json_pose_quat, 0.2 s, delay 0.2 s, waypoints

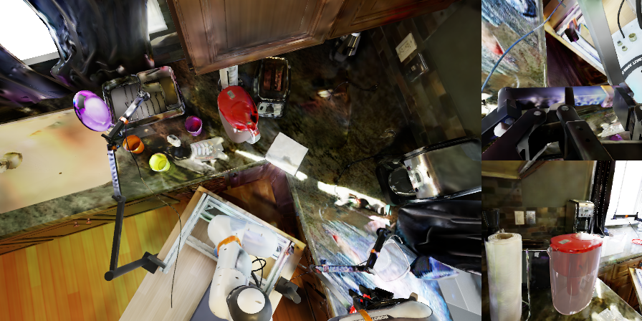R 39 -417 319, 5 47 -88, -69 65 31, 40. Camera 37 39 1354, 18 10 -98, 50 -86 1
{"arm": {"position": [0.039, -0.417, 0.319], "rotation": [0.113, -0.357, 0.902, 0.216], "gripper": 0.040}}

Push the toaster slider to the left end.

{"arm": {"position": [0.061, -0.358, 0.336], "rotation": [0.126, -0.312, 0.910, 0.240], "gripper": 0.030}}
